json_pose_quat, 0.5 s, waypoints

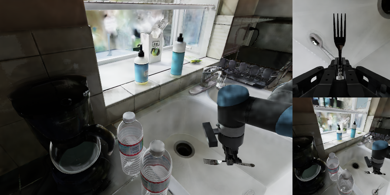R 444 109 -79, -21 -16 -96, 71 -71 -3, 7. Camera 391 557 404, 65 -53 -54, -63 -78 1
{"arm": {"position": [0.444, 0.109, -0.079], "rotation": [0.034, 0.915, 0.381, -0.128], "gripper": 0.007}}

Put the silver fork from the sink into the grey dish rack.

{"arm": {"position": [0.439, -0.025, 0.122], "rotation": [-0.004, 0.983, 0.130, -0.126], "gripper": 0.000}}
